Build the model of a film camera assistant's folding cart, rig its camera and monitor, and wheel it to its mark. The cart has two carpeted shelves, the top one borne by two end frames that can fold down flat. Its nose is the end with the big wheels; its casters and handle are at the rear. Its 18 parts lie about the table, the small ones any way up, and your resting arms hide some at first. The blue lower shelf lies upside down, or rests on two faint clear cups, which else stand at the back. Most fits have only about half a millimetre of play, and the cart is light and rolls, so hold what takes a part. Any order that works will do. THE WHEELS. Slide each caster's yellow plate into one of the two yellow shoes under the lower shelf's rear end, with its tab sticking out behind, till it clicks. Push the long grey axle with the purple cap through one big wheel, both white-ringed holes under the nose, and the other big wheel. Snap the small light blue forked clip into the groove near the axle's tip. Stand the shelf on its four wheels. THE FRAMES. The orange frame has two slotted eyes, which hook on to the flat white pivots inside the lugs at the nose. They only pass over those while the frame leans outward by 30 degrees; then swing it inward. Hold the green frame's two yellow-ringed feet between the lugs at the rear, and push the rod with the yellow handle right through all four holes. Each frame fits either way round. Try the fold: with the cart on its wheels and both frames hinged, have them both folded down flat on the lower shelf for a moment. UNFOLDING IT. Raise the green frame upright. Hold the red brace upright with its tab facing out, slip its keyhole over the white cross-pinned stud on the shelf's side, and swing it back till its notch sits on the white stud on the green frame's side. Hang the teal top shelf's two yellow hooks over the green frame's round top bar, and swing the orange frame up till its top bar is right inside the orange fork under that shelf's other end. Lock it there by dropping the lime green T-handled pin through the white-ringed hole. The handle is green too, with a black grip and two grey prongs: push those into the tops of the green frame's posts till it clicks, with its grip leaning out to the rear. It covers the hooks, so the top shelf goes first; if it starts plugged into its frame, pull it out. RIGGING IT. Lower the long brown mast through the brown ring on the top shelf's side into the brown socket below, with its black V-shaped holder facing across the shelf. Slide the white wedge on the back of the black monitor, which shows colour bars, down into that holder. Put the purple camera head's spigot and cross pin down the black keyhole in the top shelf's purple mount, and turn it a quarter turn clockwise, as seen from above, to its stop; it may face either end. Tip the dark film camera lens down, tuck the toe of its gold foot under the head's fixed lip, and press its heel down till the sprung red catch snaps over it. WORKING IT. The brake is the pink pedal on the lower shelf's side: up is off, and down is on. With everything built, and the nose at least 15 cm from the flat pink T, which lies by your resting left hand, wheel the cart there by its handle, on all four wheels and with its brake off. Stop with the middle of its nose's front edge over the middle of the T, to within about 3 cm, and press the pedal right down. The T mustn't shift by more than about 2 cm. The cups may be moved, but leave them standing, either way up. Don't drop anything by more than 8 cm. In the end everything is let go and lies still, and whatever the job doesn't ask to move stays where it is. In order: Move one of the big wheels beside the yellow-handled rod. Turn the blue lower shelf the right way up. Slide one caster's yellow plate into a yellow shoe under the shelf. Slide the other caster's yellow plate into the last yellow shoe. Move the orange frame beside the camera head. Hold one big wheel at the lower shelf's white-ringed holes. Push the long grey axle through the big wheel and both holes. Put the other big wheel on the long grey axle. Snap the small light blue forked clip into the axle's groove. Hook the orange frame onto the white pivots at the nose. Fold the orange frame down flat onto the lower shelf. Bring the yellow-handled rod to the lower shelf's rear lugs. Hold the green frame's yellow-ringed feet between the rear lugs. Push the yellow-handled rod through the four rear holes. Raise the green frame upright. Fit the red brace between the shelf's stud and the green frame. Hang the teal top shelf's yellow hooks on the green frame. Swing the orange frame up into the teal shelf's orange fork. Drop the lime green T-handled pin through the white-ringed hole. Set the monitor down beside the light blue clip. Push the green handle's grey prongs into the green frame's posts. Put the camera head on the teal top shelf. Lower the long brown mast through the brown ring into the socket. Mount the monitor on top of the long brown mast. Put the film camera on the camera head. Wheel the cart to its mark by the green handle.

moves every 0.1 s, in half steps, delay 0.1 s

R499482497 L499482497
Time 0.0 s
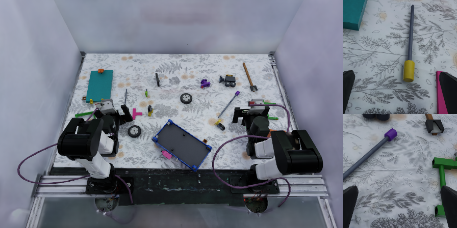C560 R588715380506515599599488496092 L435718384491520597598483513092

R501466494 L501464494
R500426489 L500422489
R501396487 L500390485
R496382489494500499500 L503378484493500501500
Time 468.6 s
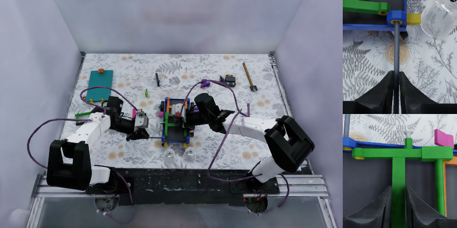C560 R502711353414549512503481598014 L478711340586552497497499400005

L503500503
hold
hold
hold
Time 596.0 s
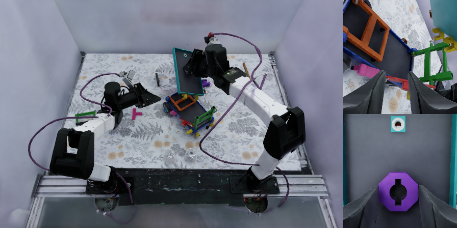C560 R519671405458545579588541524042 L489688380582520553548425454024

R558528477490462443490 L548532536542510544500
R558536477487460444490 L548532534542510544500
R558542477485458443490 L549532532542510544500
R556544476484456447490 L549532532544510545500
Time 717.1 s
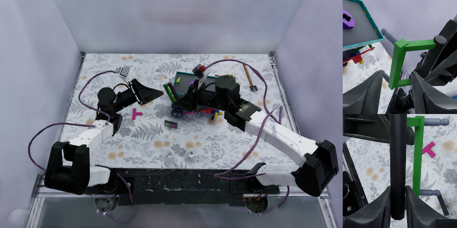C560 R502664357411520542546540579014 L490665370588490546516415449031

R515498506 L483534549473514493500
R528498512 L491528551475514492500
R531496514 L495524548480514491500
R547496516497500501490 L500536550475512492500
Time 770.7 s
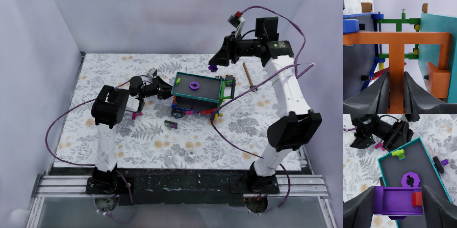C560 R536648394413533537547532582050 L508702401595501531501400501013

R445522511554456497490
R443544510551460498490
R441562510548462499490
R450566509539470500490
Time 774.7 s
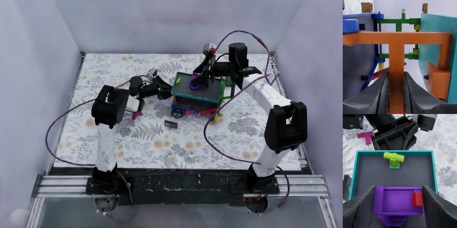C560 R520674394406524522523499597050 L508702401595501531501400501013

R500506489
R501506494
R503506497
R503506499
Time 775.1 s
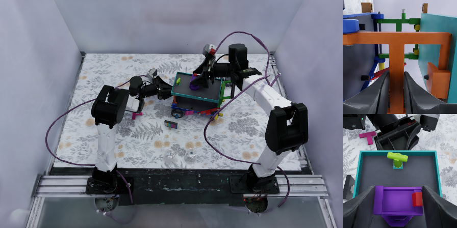C560 R520674392406524522523500597050 L508702401595501531501400501013

R503506497
R503506499
R503506499
R502504501
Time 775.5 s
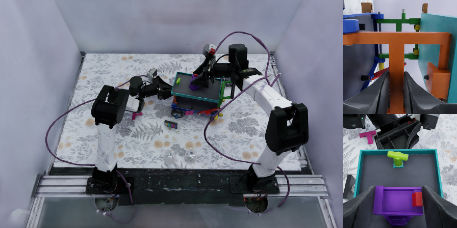C560 R521675392406526523524501597050 L508702401595501531501400501014

hold
hold
R497496501
R497496501
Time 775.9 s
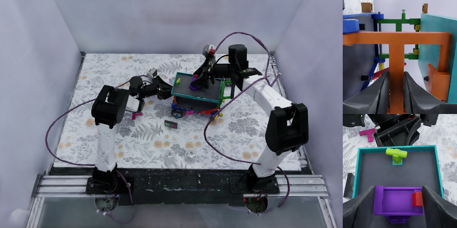C560 R521675392406526523524502597050 L508702401595501531501400501014

R498496499
R499496502
R499496502
R498494499506496502490
R498492499507496503490
R497490497508496501490
R497488497510496502490
R497488497510496502490
R499488497508496501490
R497486497508496501490
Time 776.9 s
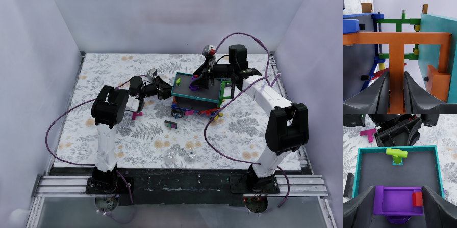C560 R521676392406526523524502597050 L508702401595501531501400501014

R499486497508496501490
R499486497508498501490
R499486497508498501490
R498486499506498502490
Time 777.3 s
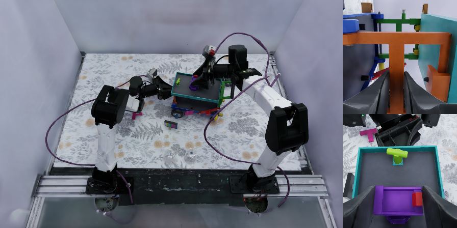C560 R521675392406526522523501597050 L508702401595501531501400501014

R498486499
R498488499
R498488499
R498488499
R498490499
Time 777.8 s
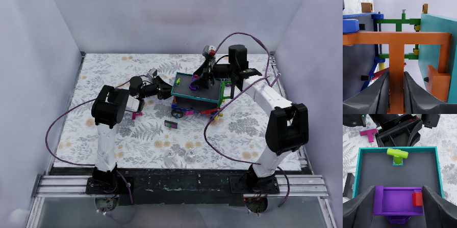C560 R520675392406525522523500597050 L508702401595501531501400501014

R500492500
R500500504
R503508508
R503510508499506497490
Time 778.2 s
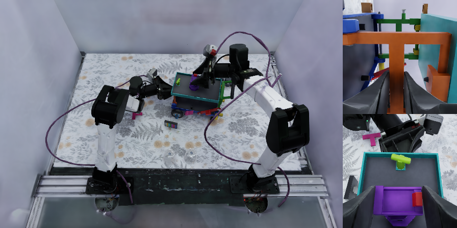C560 R520673391405523520520498598050 L508702401595501531501400501014

R503510508499504497490
R503510508498504495490
R505512509498506495490
R503510508496504494490
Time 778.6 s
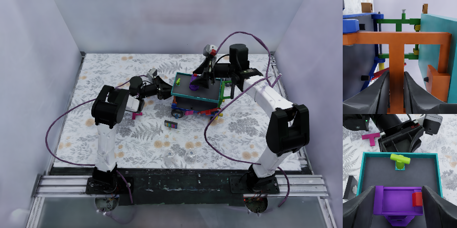C560 R520673391405524521521498598050 L508702401595501531501400501014

R501508507498504495490
R500508504
R500504504
R500502504
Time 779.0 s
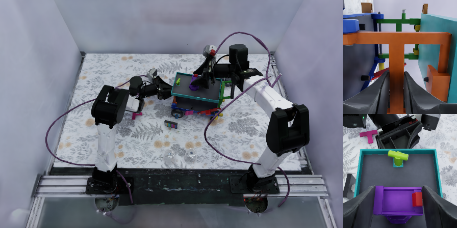C560 R521674391406525523523499597050 L508702401595501531501400501014

R498500504
R498498504
R498498504
hold
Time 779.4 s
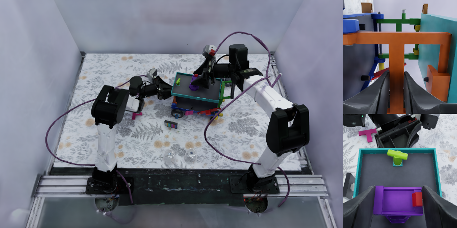C560 R521674392406526523523498597050 L508702401595501531501400501014

hold
hold
hold
hold
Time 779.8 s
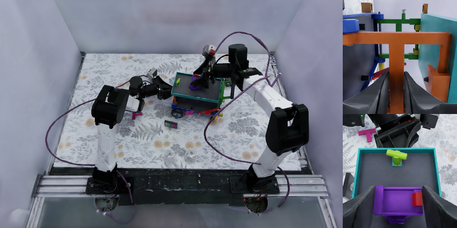C560 R520674392406526523523498597050 L508702401595501531501400501014

hold
R500502500
R498506499
R498510499
R498514499
R498518499
R498520499
R498522499
R499524497
R499524497
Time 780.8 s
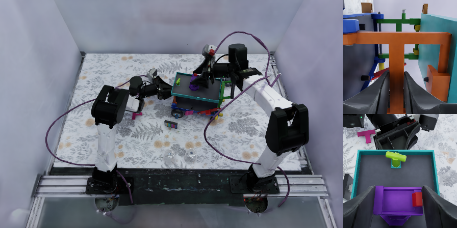C560 R520674392406525523523497597050 L508702401595501531501400501014

R500524496
R502524496
R502524496
R502522496
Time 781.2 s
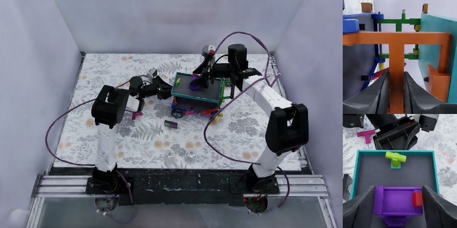C560 R520674392406524523522495597050 L508702401595501531501400501014

R502522494492500499490
R504522495490502498490
R504522495490502498490
R504522495490502498490
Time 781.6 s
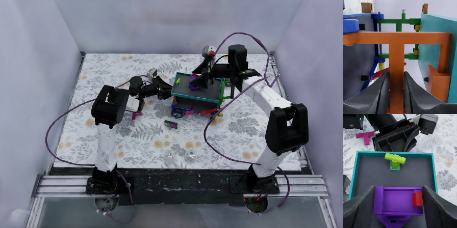C560 R520674392405523522522494597050 L508702401595501531501400501014

R504520495490502498490
R504520495488502497490
R504520495488502497490
R504520495488502497490
R502516494490502498490
R502516494490500498490
R502516494490500498490
R502516494490500498490
R502516494490502498490
R502516494490502498490
R502516494490502498490
R502516494490500498490
R502516494490500498490
R502516494490500498490
R502508494490502498490
R502502494490502498490
R502494494490502498490
R502486494490500498490
R502486494490500498490
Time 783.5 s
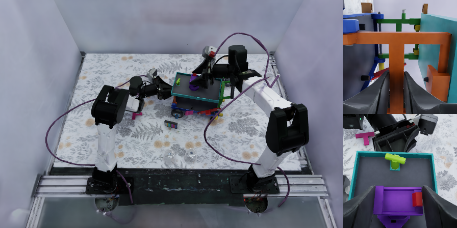C560 R520674392405523522522494597050 L508702401595501531501400501014

R502486496492500499490
R501488498
R502486501
R500488500
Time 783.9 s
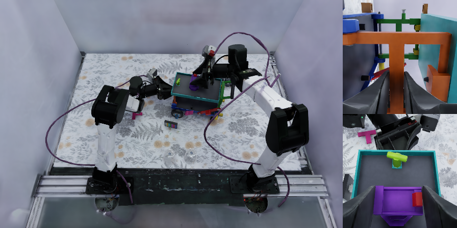C560 R520674392406525522522496597050 L508702401595501531501400501014

R502486501
R501488503
R498484504
R496474500507498503490
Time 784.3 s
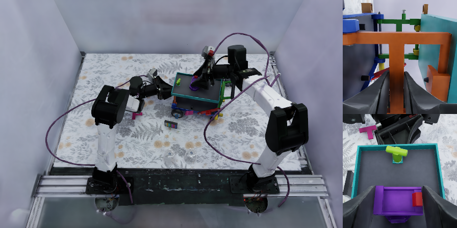C560 R521677392407528522524502597050 L508702401595501531501400501014

R496470500511496505490
R496470500511496505490
R496472500511498505490
R496472500511498505490
R496470498511496505490
R498468499513496506490
R498470499511496505490
R498472499511496505490
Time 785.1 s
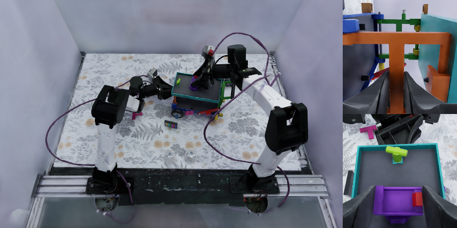C560 R521676392407528522524502597050 L508702401595501531501400501014

R498472499511496505490
R498472499511496505490
R498472499511496505490
R498472499511496505490
R498476499511498505490
R498482499509498504490
R501492503
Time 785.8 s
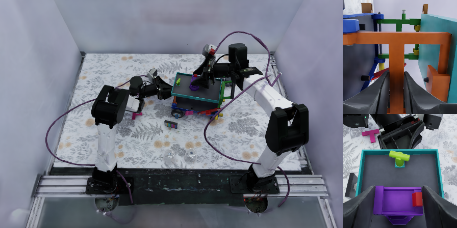C560 R520672391405524521521498598050 L508702401595501531501400501014

R501506507
R503516508497504497490
R503518508497504497490
R503518508495504496490
